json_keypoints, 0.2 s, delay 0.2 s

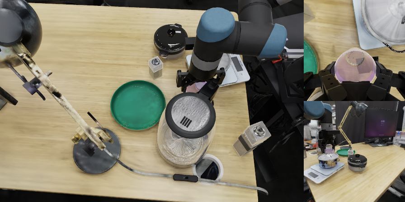R 400 107 76, 0 0 -100, -99 -13 0, 71. Camera 509 521 789, 4 -45 -89, -100 -7 -1
{"arm": {"points": [399.8, 106.6, 195.6, 444.7, 113.2, 75.7, 354.8, 101.2, 75.6]}}

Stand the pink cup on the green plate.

{"arm": {"points": [408.0, 107.4, 228.3, 432.8, 110.9, 108.3, 382.5, 104.2, 108.4]}}
